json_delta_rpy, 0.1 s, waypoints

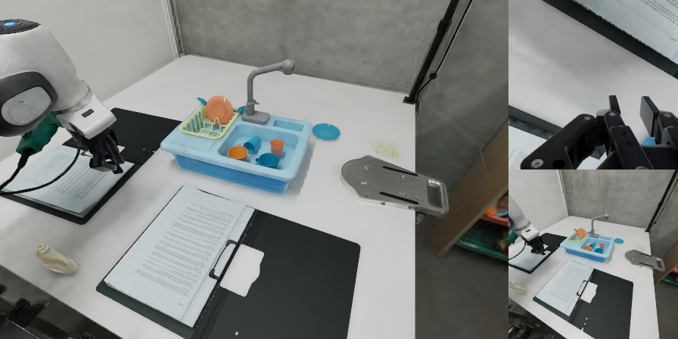R 542 140 111, 18 4 -98, 83 53 17, 28. Camera 223 -369 559, 67 29 -69, 39 -92 0

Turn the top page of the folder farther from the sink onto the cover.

{"arm": {"position": {"x": -17.7, "y": 21.9, "z": 1.7}, "rotation": {"roll": 0.9, "pitch": -0.8, "yaw": -4.2}}}
